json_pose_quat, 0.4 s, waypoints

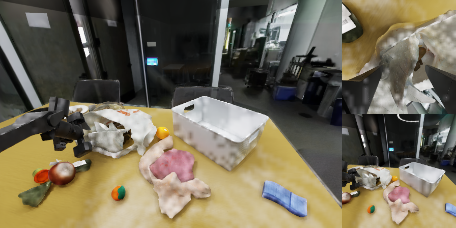R 466 218 102, 67 13 -73, 49 66 57, 78. Camera 118 -322 480, 82 33 -46, 36 -93 -3
{"arm": {"position": [0.466, 0.218, 0.102], "rotation": [0.306, 0.360, 0.857, 0.206], "gripper": 0.078}}

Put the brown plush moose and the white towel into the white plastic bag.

{"arm": {"position": [0.439, 0.213, 0.144], "rotation": [0.311, 0.359, 0.854, 0.213], "gripper": 0.080}}
